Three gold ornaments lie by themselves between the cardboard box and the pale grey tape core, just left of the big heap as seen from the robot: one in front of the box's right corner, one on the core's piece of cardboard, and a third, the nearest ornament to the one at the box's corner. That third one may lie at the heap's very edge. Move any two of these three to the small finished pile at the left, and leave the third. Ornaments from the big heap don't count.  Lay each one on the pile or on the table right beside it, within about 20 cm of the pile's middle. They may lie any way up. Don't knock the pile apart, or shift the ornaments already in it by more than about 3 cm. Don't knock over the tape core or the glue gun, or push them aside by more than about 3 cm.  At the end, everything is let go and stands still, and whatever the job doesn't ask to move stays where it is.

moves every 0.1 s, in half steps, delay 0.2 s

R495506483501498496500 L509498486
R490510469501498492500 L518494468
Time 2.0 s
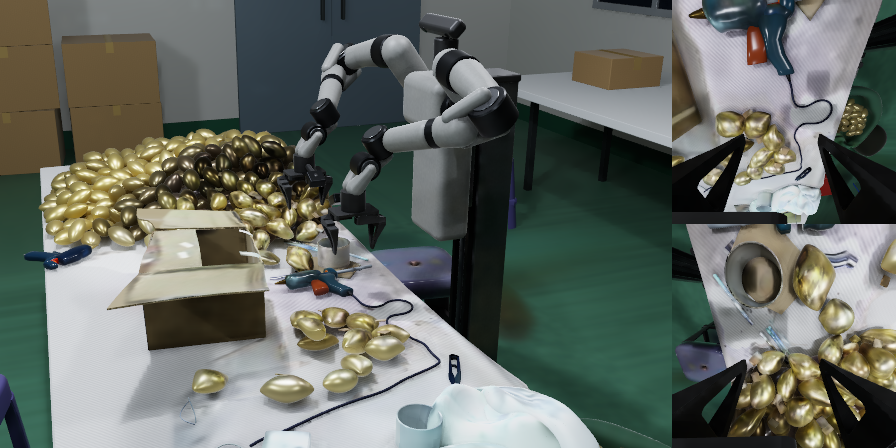C520 R477672756502600498406501465089e505585827 L507670672501600498594500534089e575582639

R480518431501494485500 L534488434
R470526406502492482500 L548484413
R470528387501490479500e432552399 L561478388e585424537
R472526384501490479500e443546392 L567476379e582430544
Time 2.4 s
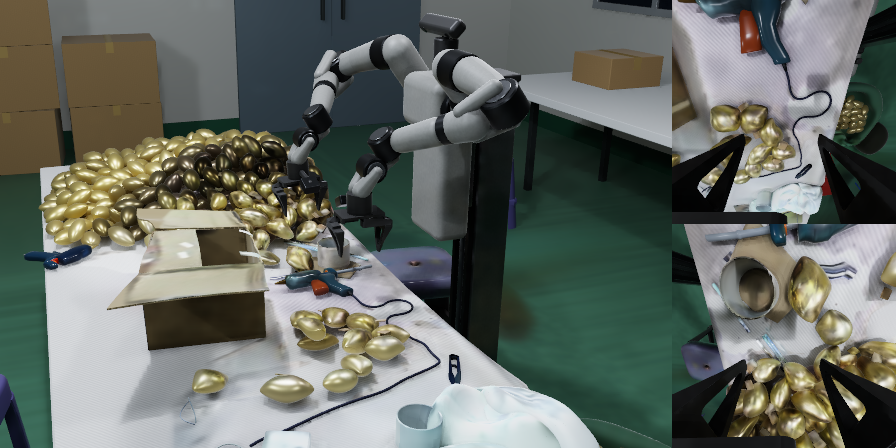C520 R474676748509600500408509463090e499590820 L512670665501600500595499533089e582577641

R479516412500492483500 L566472369496494501500
R489510436500492489500 L562470374495496502500
R495504473500496494500 L569474378
R496500492 L570474376
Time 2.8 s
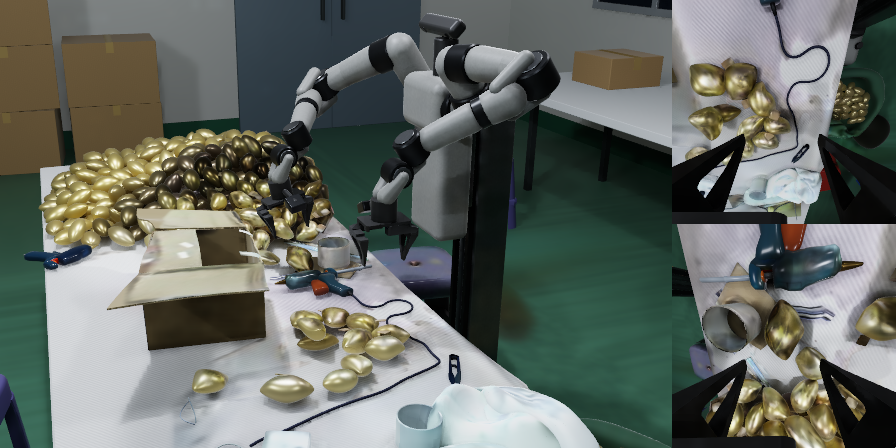C520 R468681729522598502412520457090e489599803 L524666644501600500595499533089e597565648

L563476384
L559478396
L543484428
L531490449
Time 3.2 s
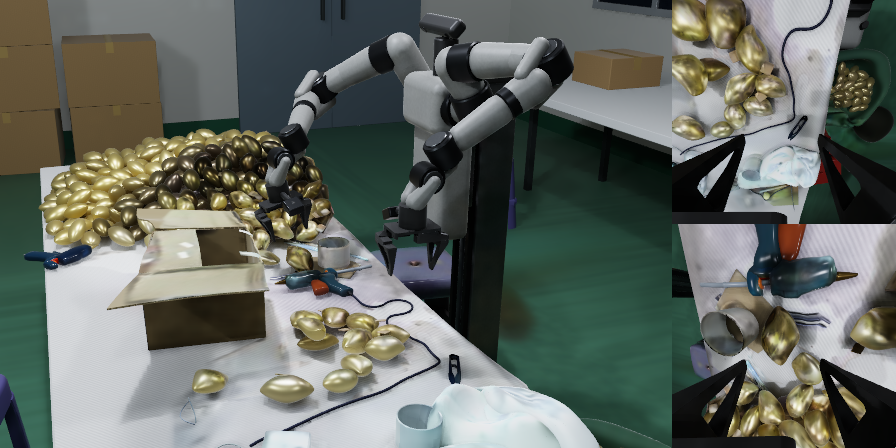C520 R468681727523597502413521456090e488600800 L536662621500600498594501533089e604560653

L515494476
L503496491
L502494494
L501496496
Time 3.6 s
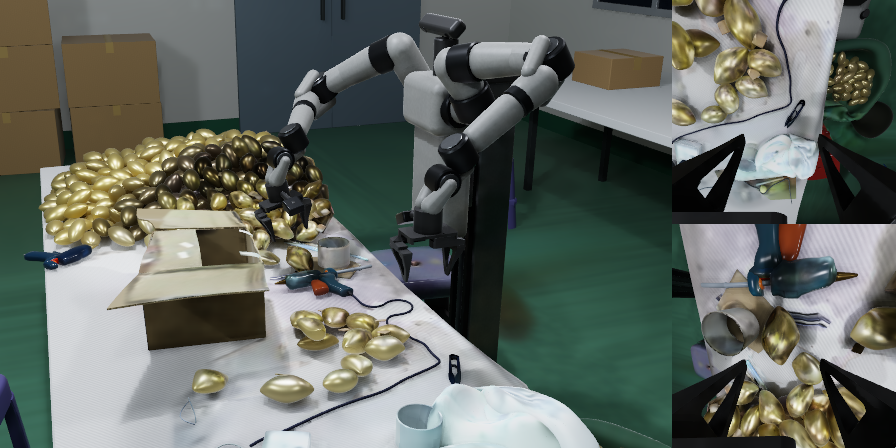C520 R468681727523597502413522456090e488600800 L542661613501600498594500534089e604560653

L499496496
L502494494
L499496496
hold
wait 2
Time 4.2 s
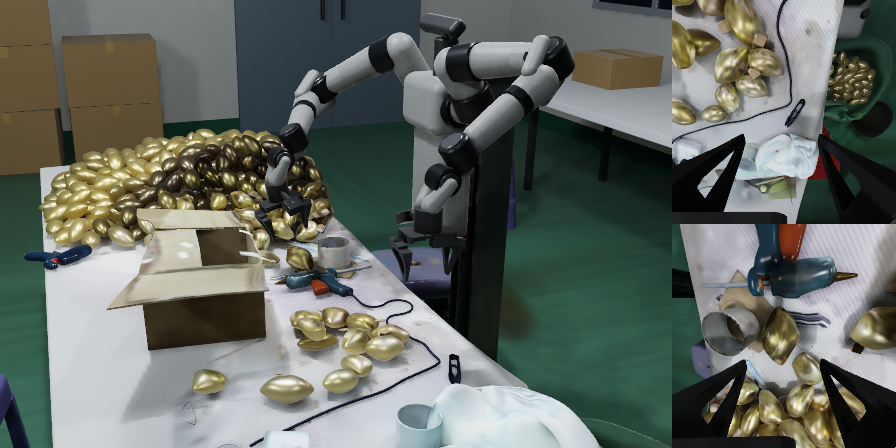C520 R468681727523597502413522456090e488600800 L542660612500600498594501534089e605559654

R506516502
R510530501
R520558503
R521578506
R528580506
R521568501
